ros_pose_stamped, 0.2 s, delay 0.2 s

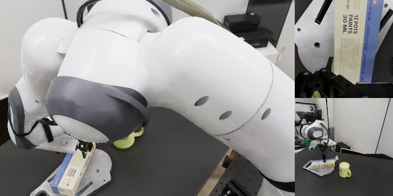R 603 40 83, 1 0 -100, 89 45 1, 88. Camera 58 344 851, 45 -59 -67, -80 -60 0
pose: {position: {x: 0.6029, y: 0.0399, z: 0.0835}, orientation: {x: 0.522, y: 0.853, z: 0.002, w: 0.004}}
gripper: {position: 0.0875}

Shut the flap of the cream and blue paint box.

pose: {position: {x: 0.6128, y: -0.0019, z: 0.1178}, orientation: {x: 0.534, y: 0.843, z: 0.032, w: -0.051}}
gripper: {position: 0.0356}
